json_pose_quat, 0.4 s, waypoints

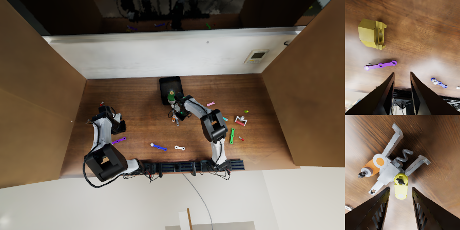R 349 -50 26, -5 2 -100, 70 -71 -6, 44. L 242 362 112, 1 -1 -100, 26 -96 1, 31. Camera 28 26 910, 37 0 -93, -4 -100 -1
{"right": {"position": [0.349, -0.050, 0.026], "rotation": [0.022, -0.924, -0.382, 0.020], "gripper": 0.044}, "left": {"position": [0.242, 0.362, 0.112], "rotation": [0.004, 0.991, 0.133, 0.002], "gripper": 0.031}}

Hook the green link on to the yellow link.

{"right": {"position": [0.351, -0.056, 0.082], "rotation": [0.021, -0.925, -0.378, 0.023]}, "left": {"rotation": [0.005, 0.991, 0.133, 0.002]}}
